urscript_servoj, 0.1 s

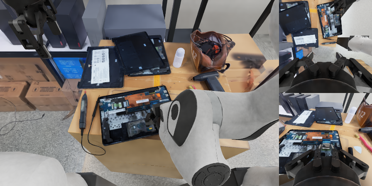R joints 74 9 -11 -158 -116 139 119, 262 4 45, 74 13 -66, 19 -98 2, 32. L joints -1 -41 0 -153 -1 112 45, 330 297 304, 0 -1 -100, -100 1 0, 85. Camera -4 84 559, 56 -2 -83, -3 -100 0
servoj([1.2915, 0.1599, -0.1850, -2.7609, -2.0199, 2.4303, 2.0723]) # right
rq_move(158) # right
servoj([-0.0136, -0.7097, -0.0056, -2.6699, -0.0147, 1.9576, 0.7838]) # left
rq_move(0) # left

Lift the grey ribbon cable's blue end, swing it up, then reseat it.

servoj([1.2079, 0.1300, -0.2416, -2.7174, -1.9838, 2.6567, 1.9024]) # right
rq_move(255) # right
